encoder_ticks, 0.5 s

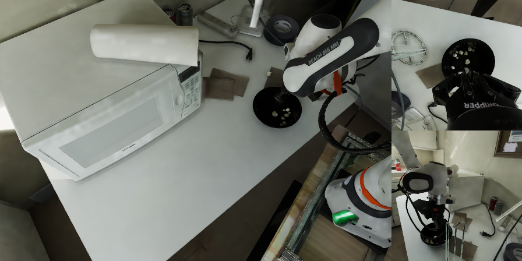R joints -20 4 -8 -158 3 162 -26, 347 -180 88, 0 1 -100, 9 100 1, 16. Camera 277 420 864, 28 -35 -89, -79 -61 0
1826,2092,1960,255,2087,3895,1752,16

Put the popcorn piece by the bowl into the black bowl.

1794,2231,1990,300,2147,3991,1677,16
